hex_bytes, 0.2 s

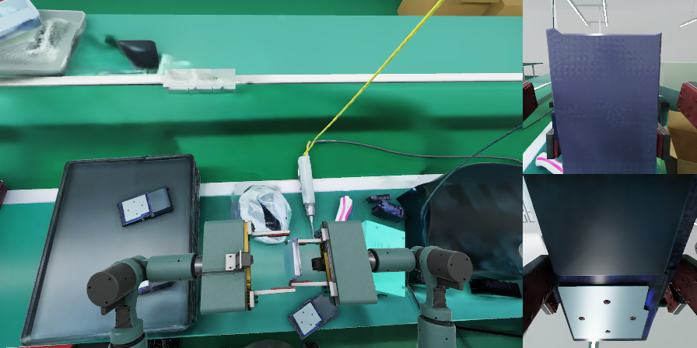R 81 511 53, -98 -17 -5, 5 -1 -100, 65. L 59 476 53, 98 -17 5, 5 -1 -100, 85. Camera 759, 3 91 42, 100 -4 0

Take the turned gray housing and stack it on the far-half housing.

800800800800800800B8880780184D81780A80E783
